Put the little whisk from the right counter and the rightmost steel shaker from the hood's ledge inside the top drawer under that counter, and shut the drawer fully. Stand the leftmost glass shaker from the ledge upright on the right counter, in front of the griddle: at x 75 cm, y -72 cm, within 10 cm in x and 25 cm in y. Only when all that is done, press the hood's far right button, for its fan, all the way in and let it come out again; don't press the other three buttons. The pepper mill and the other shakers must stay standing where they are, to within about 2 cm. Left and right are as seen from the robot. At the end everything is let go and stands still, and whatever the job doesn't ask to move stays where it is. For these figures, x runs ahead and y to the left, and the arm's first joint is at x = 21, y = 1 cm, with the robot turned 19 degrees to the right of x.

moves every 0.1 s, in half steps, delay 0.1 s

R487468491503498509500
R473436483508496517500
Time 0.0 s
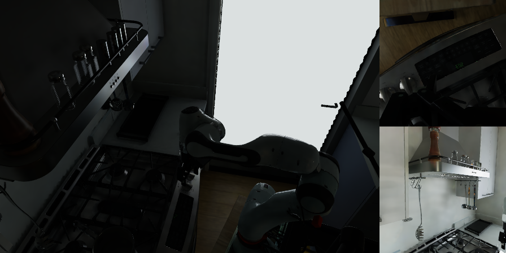C541 R498734423499598480441484421087e603672376

R456390469514494530500
R444354457518492538500
R440332449520490544500
R439324447520492546500
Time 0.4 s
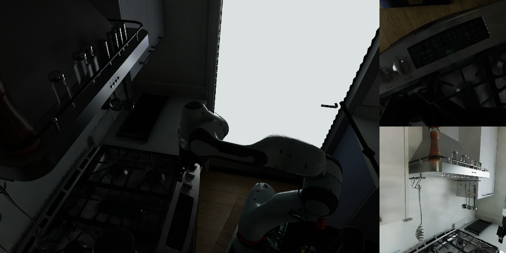C541 R492721420487598486447482417087e606673375

R436324447520492546500
R434326448518492545500
R433328450518492545500
R431328448517492544500
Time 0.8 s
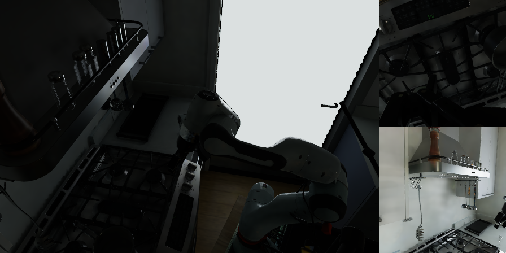C541 R483696413464593496456480412087e610676373

R431328448517492544500
R431326448517492544500
R431326448517492544500
R428326449518492542500
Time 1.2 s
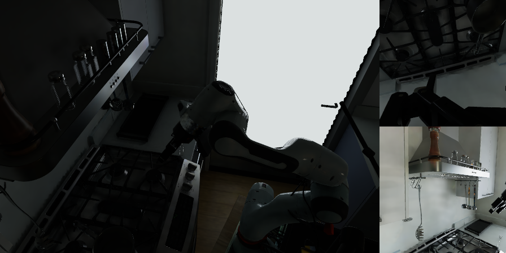C541 R474671406443582504466480408087e611677373

R425326450518490542500
R421326449516490541500
R420326451516488541500
R420326451516488541500
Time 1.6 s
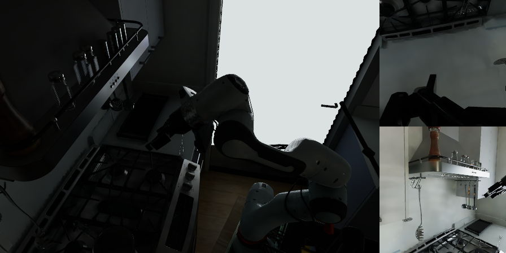C541 R465646399425566509474483405087e608675373

R419324453518488542500
R420324454521488542500
R422322455523488541500
R423322457523488541500
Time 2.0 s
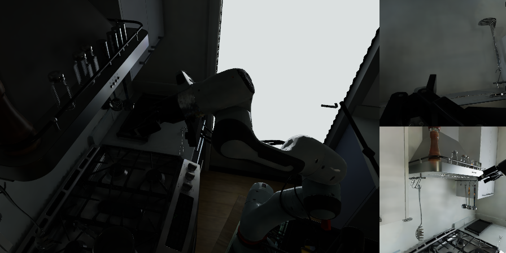C541 R455622391412546509483486402087e602672374

R418322461523490541500
R412322467524490540500
R404342479522492533500
R398358489518494528500
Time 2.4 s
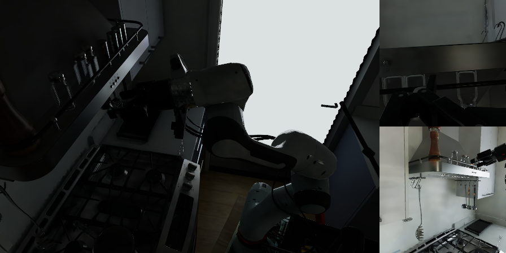C541 R446598383404526507491494401087e592667377

R396386502513496520500
R397408512509498515500
R425434513506498509500
R452452512503500507500
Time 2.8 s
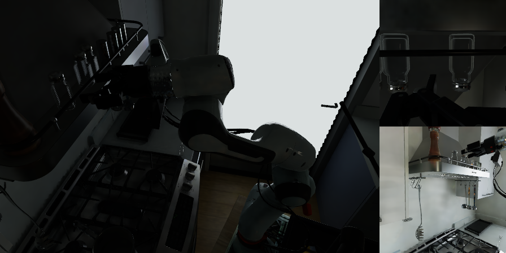C541 R433585382402516507493499400087e577663380

R477462509
R492470505
R499476502
R499482502
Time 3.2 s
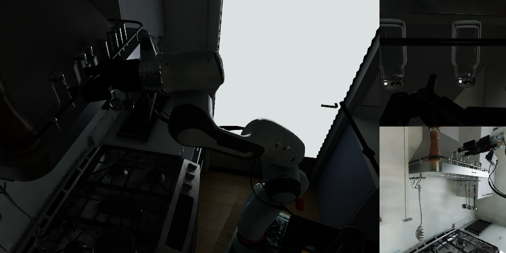C541 R428582383401514506494500400087e571662383

R498490503
R497496505
R497500505
hold
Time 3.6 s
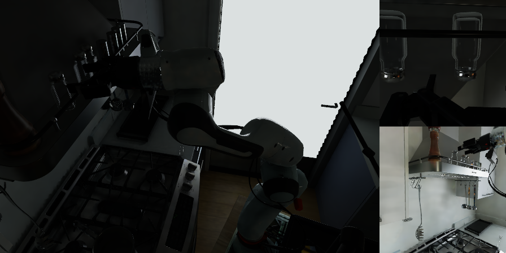C541 R428580383401513507493500400087e569662383

hold
R502502497
R502502497
hold
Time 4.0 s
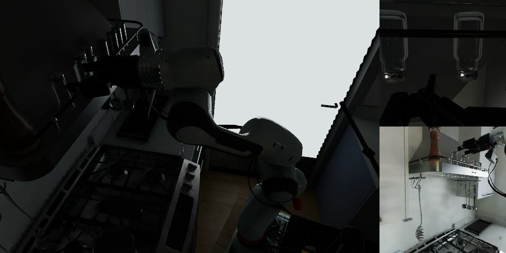C541 R428580383401514507493500400087e569662383

hold
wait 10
R489514502500500500495
R476524504500500500495
R465530503
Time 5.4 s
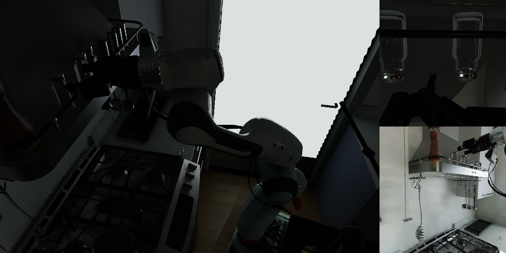C541 R428580383401514507493500400084e568662383

R458528502
R455522500
R452518500
R451514502
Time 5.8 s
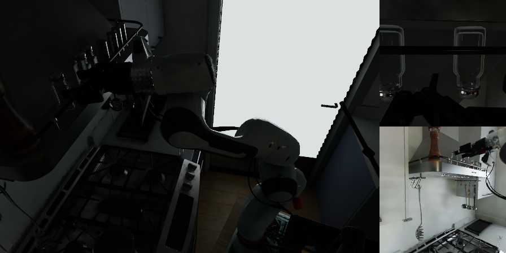C541 R423585384402516507493500400082e568662384

R452512505
R462506504
R475500503
R484494502
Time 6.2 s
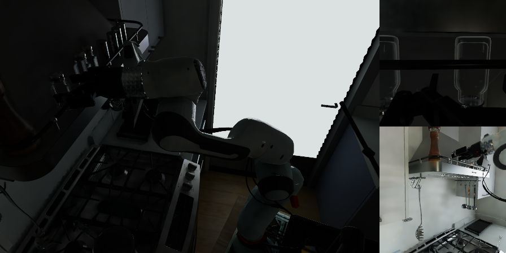C541 R418588384402516507493500400082e565662384

R491490499
R491490499500498504460
R491490499500498504460
R491492499500498504460
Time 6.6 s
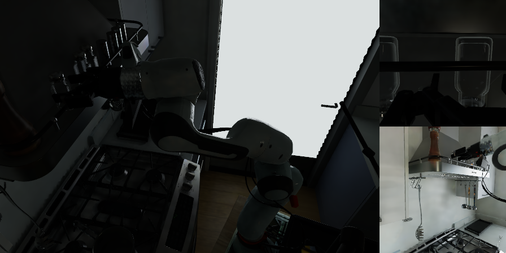C541 R417588384401515507493500400074e565662385

R493494500499498502460
R496496500499500502460
R497496501500500500460
R498496499500500500460
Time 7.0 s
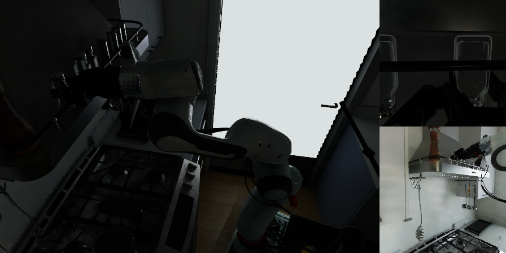C541 R416587384401514507493500400043e564662385

R500496500500500500460
R501496498500500500460
hold
hold
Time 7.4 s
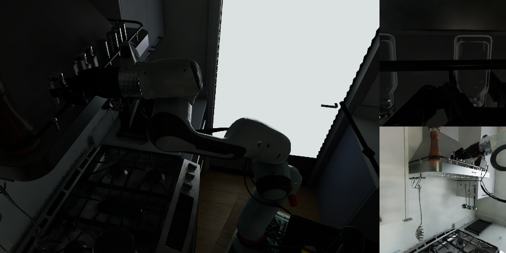C541 R416587384401514507493500400043e563662385

hold
hold
R500486500
R500470500499500502490
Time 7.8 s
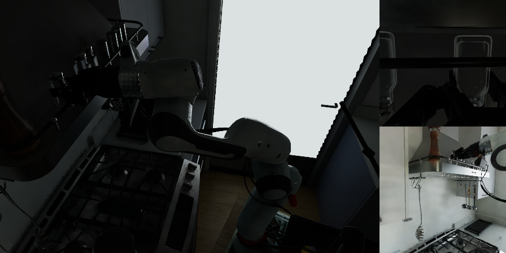C541 R416586384401514507493500400043e563662385

R498454499
R497446498500498504490
R494444498
R494442498500498504490
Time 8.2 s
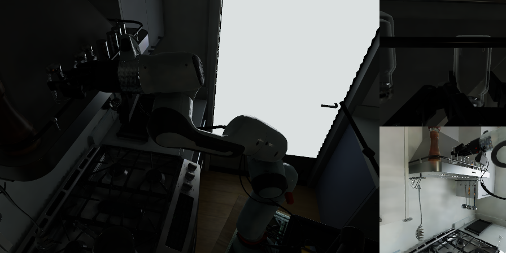C541 R417581384401512508492500400043e559663387

R494458498
R494474498
R495488497
R495496492
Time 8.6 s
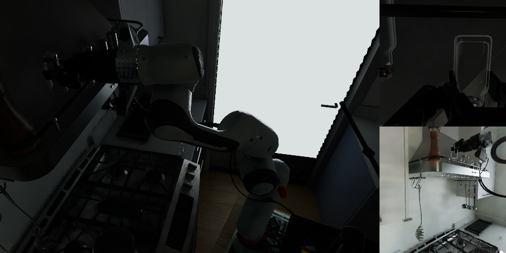C541 R416575385401510509491500400043e552663390

R499502487
R501504484
R500504486
R500504488
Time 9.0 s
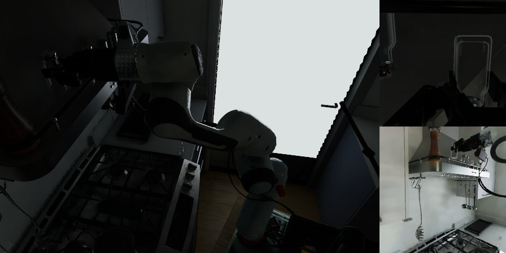C541 R416574385401510508492499400043e551664390

R500502493
R500502496
hold
hold
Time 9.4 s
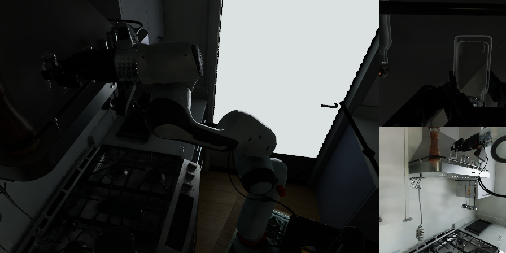C541 R416575383401511507493499400043e551664390

hold
hold
hold
hold
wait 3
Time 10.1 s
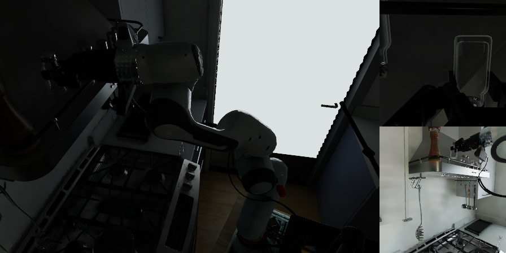C541 R416574383401511507493499400043e551664390

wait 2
R537502498
R574502495
R629502500
R673504502
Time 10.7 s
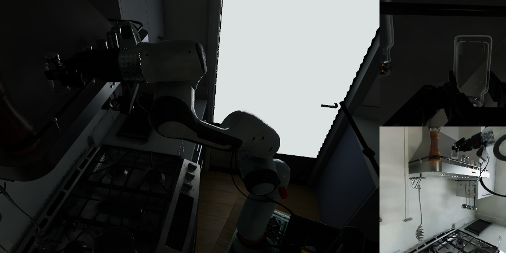C541 R420574383401511505495500400043e556663389

R684522540499506502490
R679542577499508502490
R636566628498510499490
R594580660497510498490
